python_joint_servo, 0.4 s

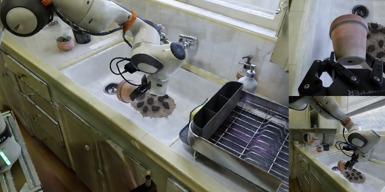R joints -24 29 6 -103 27 112 41, 568 -81 194, -14 53 -84, 96 26 1, 76. Camera 91 -843 918, 43 64 -63, 83 -56 0
arm.servo_j([-0.417, 0.511, 0.100, -1.805, 0.468, 1.962, 0.719])
arm.gripper.move(0.076)

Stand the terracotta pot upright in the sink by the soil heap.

arm.servo_j([-0.423, 0.634, 0.151, -1.778, 0.569, 1.973, 0.701])
arm.gripper.move(0.035)
